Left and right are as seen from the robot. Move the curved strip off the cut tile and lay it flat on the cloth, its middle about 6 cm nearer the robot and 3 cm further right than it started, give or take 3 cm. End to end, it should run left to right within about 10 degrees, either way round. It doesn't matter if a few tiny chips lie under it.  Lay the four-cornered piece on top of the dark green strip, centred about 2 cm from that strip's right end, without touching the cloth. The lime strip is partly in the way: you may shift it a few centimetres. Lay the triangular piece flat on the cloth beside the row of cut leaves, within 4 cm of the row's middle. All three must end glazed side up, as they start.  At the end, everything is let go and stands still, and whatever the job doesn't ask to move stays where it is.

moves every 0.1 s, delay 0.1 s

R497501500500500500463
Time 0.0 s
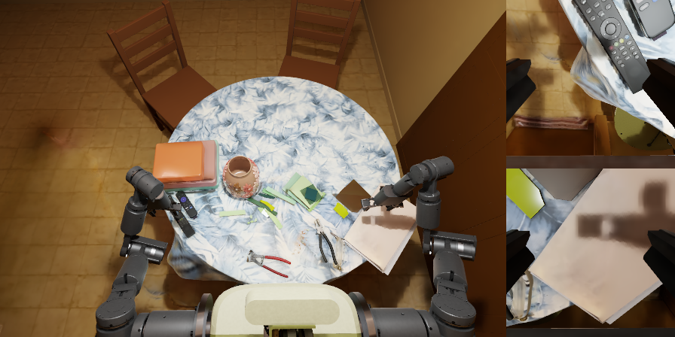C563 R617776343499600502600501501079e643739300 L405779339498600496600502505078e390743298

R496500500500500500463
R483502500500497500474
R470505500500495500493e493496506
R456507499500493500507e486496508
R447508499500491499500
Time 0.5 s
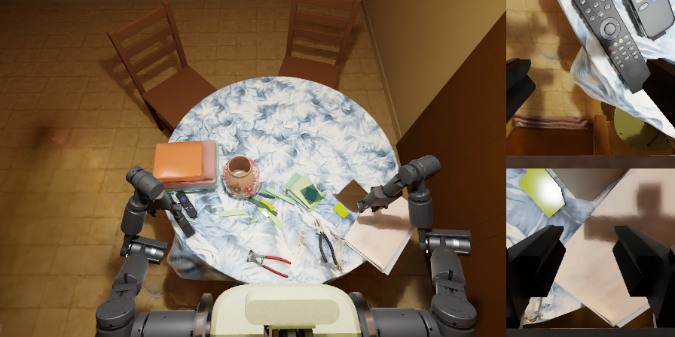C563 R606778342499600502600501507039e638739301 L405779339499600496600502505078e390743298

R443509500500490499500
R442509500500490500500
R441509499500491500500e466497509
R441510499500491500500e466495508
R442509500500490500500
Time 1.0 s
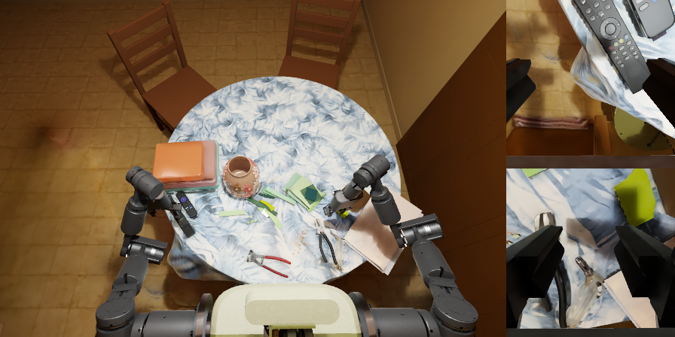C563 R575784341500600501597500525041e619739306 L405779339498600496600502505078e390743298

R442509500500490500500
R441509499500490500500
R442509499500491500500
R441509499500491500500
R442510500500490500500
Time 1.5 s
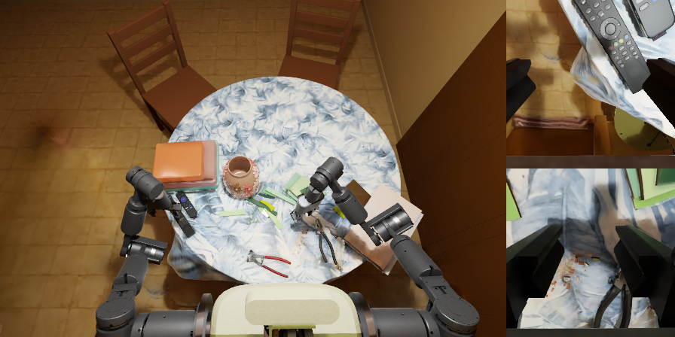C563 R543789340500600500590500543041e596735308 L405779339498600496600502505078e390743298

R446510500500491500500
R452510499500493500500
R467512500500495500500
R480513500
R492513501
